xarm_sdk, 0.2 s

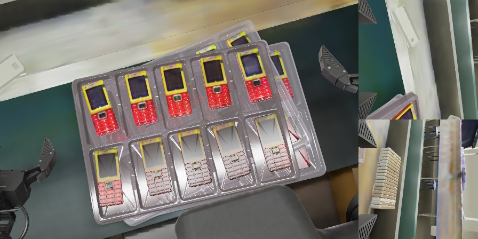R 374 -352 256, 93 24 -27, 25 -97 1, 108. L 373 357 106, 78 -19 -60, -25 -97 -2, 108. Camera 157 47 1007, 17 -5 -98, -28 -96 0
right.set_servo_cartesian([373.9, -352.4, 255.9, 178.9, -74.2, 15.6])
right.set_gripper_position(850)
left.set_servo_cartesian([373.4, 357.3, 105.6, -178.1, -53.4, -15.9])
left.set_gripper_position(850)

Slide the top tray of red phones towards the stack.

right.set_servo_cartesian([358.2, -343.4, 242.6, 193.2, -70.9, 3.9])
left.set_servo_cartesian([354.6, 346.5, 103.7, -186.1, -52.7, -9.6])
